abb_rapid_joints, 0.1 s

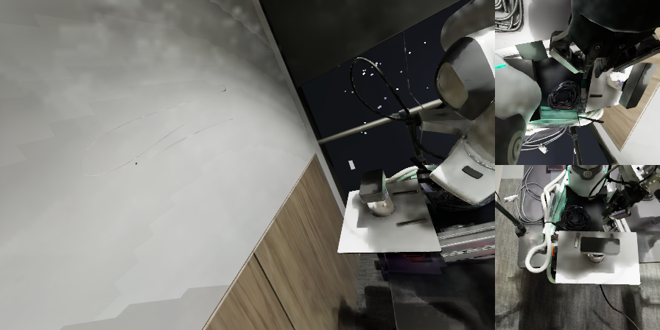R joints 41 -4 17 -173 -49 128 14, 187 68 112, 31 -66 -69, 94 10 32, 25. Camera 238 599 437, 60 -78 -17, -76 -48 -45
MoveAbsJ [41.2,-3.9,17.4,-173.0,-48.7,128.3,14.4], vmax, fine, tool0;
g_MoveTo 24.7;

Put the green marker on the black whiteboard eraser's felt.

MoveAbsJ [41.3,3.6,17.4,-173.4,-57.9,129.4,26.7], vmax, fine, tool0;
g_MoveTo 25.4;
